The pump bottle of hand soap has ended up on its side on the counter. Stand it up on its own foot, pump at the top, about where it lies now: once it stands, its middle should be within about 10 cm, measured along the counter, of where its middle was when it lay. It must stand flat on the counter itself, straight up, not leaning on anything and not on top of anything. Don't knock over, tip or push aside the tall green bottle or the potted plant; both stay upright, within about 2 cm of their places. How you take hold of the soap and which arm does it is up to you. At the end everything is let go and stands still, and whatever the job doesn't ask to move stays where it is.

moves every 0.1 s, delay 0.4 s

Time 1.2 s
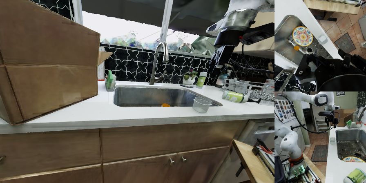C518 R588508354492600501452497412088e664429256

R609514544507504509500e487497515
R607513533508504508500e490498515
R603512523509504507500e492498515
R596511515509504506500e495498513
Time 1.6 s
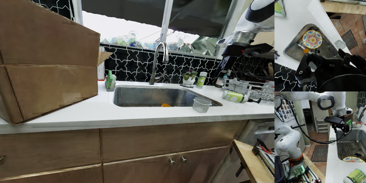C518 R619513377482598502448493415088e657428260

R587510508509504504500e496498512
R575508503508504503500e498499510
R562507500508503502500e498499508
R546505499507502502500e499499506
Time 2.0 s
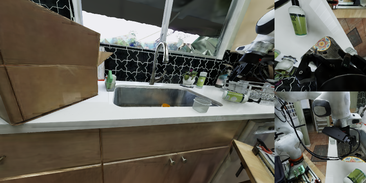C518 R654517387476597509444494417088e654427264

R530503500506501501500e499500503
R515501502504500501500e500500501
R506499503503500500500
R502499504
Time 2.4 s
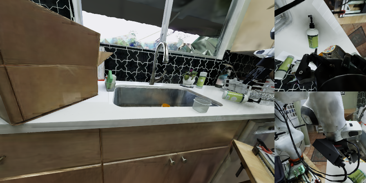C518 R677520387474595516440497420088e654426267

R502498504
R501499503
R501499503
R501499503
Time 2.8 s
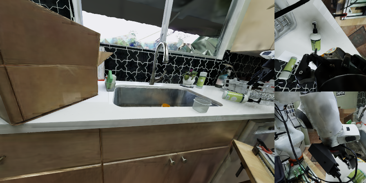C518 R683521387473595518439498421088e654426268

hold
hold
hold
hold
hold
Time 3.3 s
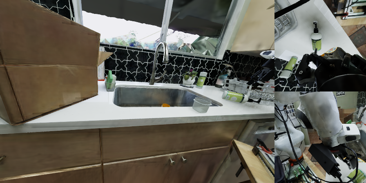C518 R683521388474594520439500420088e654426268

hold
hold
hold
R502503503
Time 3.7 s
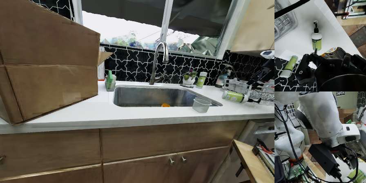C518 R683521388473594521440500420088e654426269

R505506507501500501500
R510516517505499501500
R514526525509499502500
R513525521507499501500
R509532520507499501500
R504535521507498501500
R500531518507498501500
R497532516504499501500
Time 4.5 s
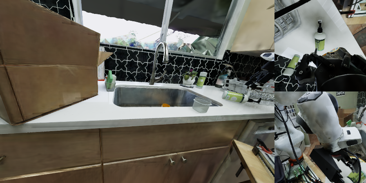C518 R687526393472592528440506421088e656426272

R496530514
R495527512
R495524511
R495517509
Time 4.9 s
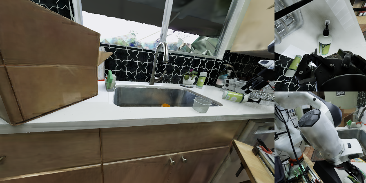C518 R688534397471590533440510421088e658426278

R495514508
R495511508
R495510508
R495510507
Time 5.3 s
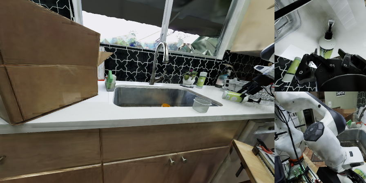C518 R687543400471589534440511421088e660426285

R495510507
R495510508
R495509507
R495506507
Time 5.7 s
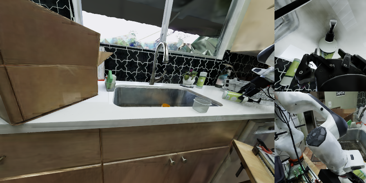C518 R687545401471589534440511421088e661427287

R495504506
R496501506
R496500506
R496500506
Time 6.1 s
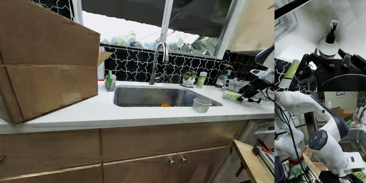C518 R687548401471589534440511421088e662427289

R496500506
R496500506
R498500505
R500500503
R502500502
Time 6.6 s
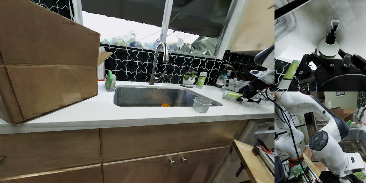C518 R686549401471589534440511421088e662427290

hold
hold
hold
hold
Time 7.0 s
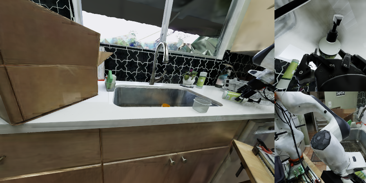C518 R685549403471589534440511420088e662427290

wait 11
R499500499499500500460
R499500499499500500460
R499500499499500500460
R499500499499500500460
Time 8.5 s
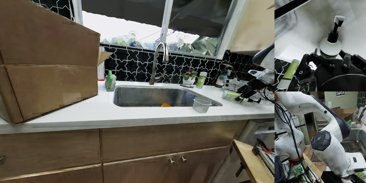C518 R686549403471589534440511421088e662427291

R499500499499500500460
R499500499499500500460
R499500499499500500460
hold
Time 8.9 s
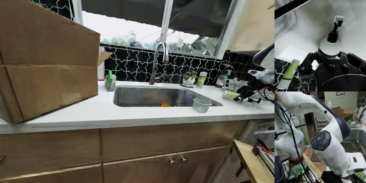C518 R686549403471589534440511421067e662427291

hold
hold
hold
R500494499
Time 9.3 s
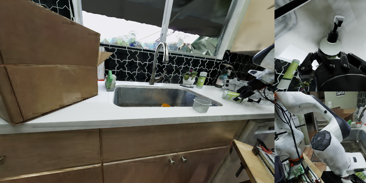C518 R686549403471589534440511421066e662427291

R500487499500499499490
R501479499497499495490
R502470500496499492490
R503465501493500486490
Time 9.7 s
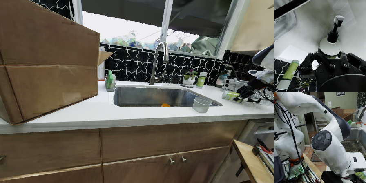C518 R686549403471590533440510420066e662427291

R502462502492499482490
R502466501490499480490
R503470501489499479490
R506475501489500478490
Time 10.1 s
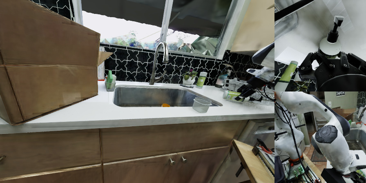C518 R686546401476593527442509419066e661427289

R507478502488500478490
R507480503488499478490
R506481504488499479490
R506484507488498479490
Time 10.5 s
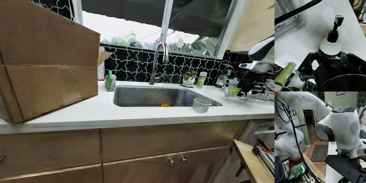C518 R686539400496599514447510416066e659426286

R505487508487498479490
R504489510487498479490
R502491511487498479490
R500493512486498480490
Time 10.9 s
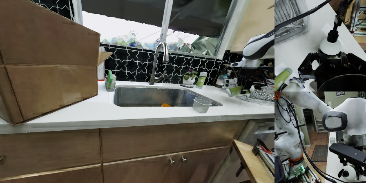C518 R688534398520598500450510414066e657426287

R499494511486498480490
R498496511486498480490
R497497511486497480490
R497501511485497480490
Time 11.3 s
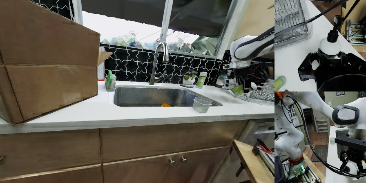C518 R691531397543589487454509412066e657428293

R496504510485497480490
R496509510485498480490
R495513510485498481490
R495516510487498485490
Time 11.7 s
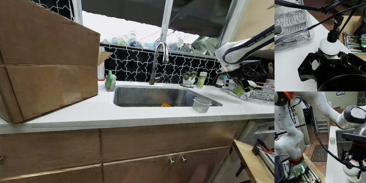C518 R692529396563573475457507410066e657430303

R494517509489499489490
R494513508493499494490
R495510506495500497490
R495508505497500500490
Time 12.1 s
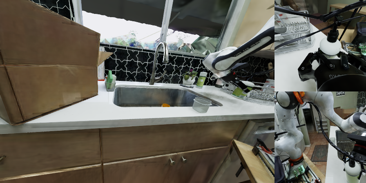C518 R693531397580550467460503408066e656436316

R495506504
R495507503
R495509503
R495509502
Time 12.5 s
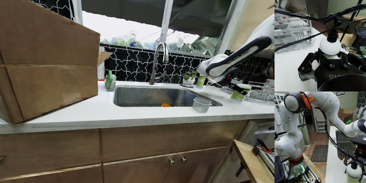C518 R693534398583543465460502408066e656440323

R495509503
R495507503
R495506503
R495504504
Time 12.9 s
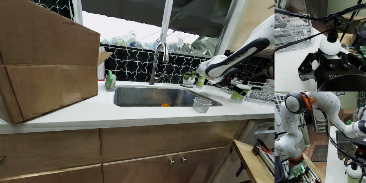C518 R693536398583543465460502408066e656441324

R495504504
R495504504
R495504503498499502490
R495504503498499502490
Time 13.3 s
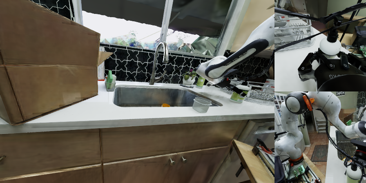C518 R693537398583543464460502408066e656441325

R496503502
R497503501
R498503500
R498503499
R499503499
R499503499
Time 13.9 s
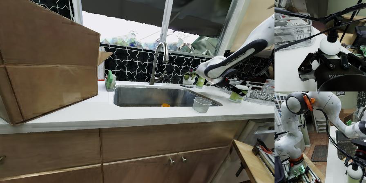C518 R692537399583543465461501408066e656442325

R499503498
R499503498500500501522
R499503498500500501522
R499503498500500501522
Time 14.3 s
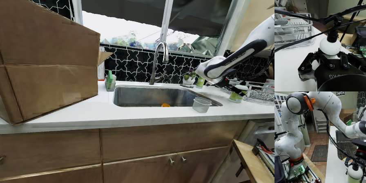C518 R692537399583543465461500408066e656442325

R499502499500500501514
R500501499500500500505
hold
hold
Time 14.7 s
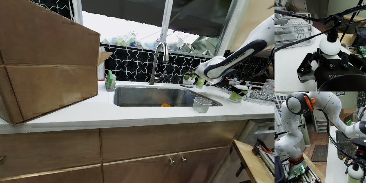C518 R692537399583543465461500408078e656442326

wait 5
R491493504
R482486508
R466471515
R454458519
R451445520
R453438520
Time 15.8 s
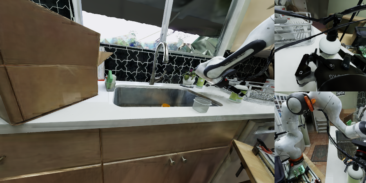C518 R690537400583544465461500408088e655442326

R469455514
R484475508499502501500
R495492503498503501500
R500499500498503500500
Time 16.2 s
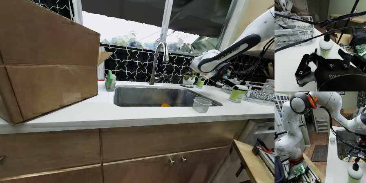C518 R679526404584543467463501407088e651442325

R501501500498503500500
hold
hold
hold
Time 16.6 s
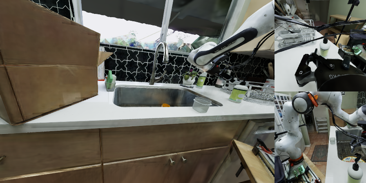C518 R673517407584544467463501407088e649442326

hold
R498499500
hold
hold
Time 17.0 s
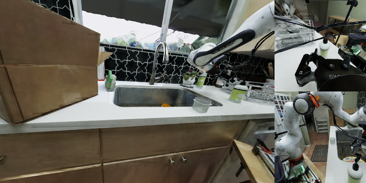C518 R673517407583543465461500408088e649443327

hold
hold
hold
hold
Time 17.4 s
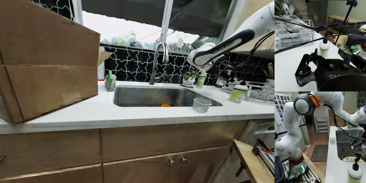C518 R673517407583543464460500408088e649444327

hold
hold
hold
hold
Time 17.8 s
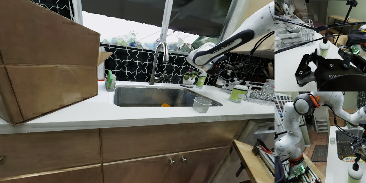C518 R673517407583543464460500408088e649444327

hold
hold
hold
hold
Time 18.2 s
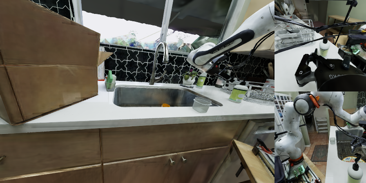C518 R673517407583543464460500408088e649444327

hold
hold
hold
hold
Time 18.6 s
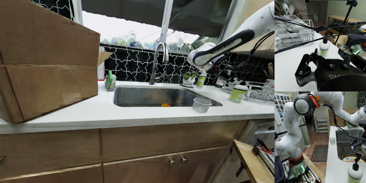C518 R673517407583543464460500408088e649444327

done
